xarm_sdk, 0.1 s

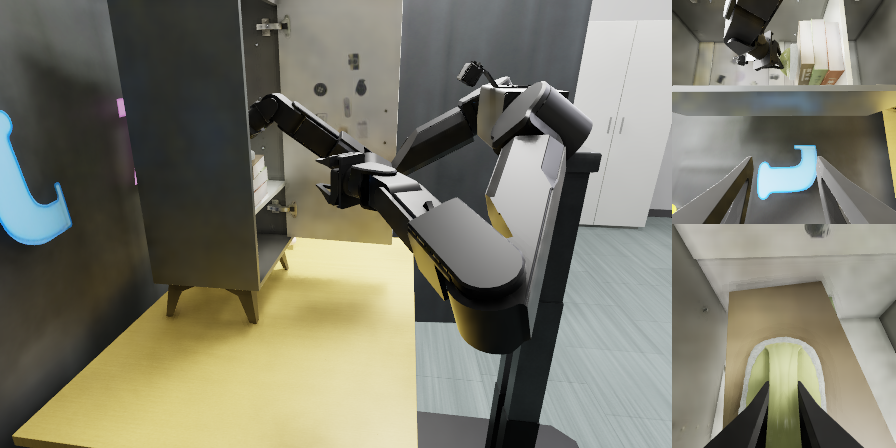R 706 -162 506, 82 -3 -57, -4 -100 -1, 20. L 394 123 491, 79 -61 1, 1 0 -100, 49. Camera 242 985 698, 13 -93 -34, -99 -14 0
right.set_servo_cartesian([706.4, -161.6, 506.4, -179.0, -55.1, -3.2])
right.set_gripper_position(166)
left.set_servo_cartesian([393.9, 122.5, 490.8, -89.5, 0.0, -127.9])
left.set_gripper_position(418)

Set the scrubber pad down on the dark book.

right.set_servo_cartesian([712.5, -169.7, 501.3, -180.4, -54.8, -2.5])
right.set_gripper_position(58)
left.set_servo_cartesian([394.8, 123.7, 493.4, -89.3, 0.4, -127.8])
left.set_gripper_position(425)
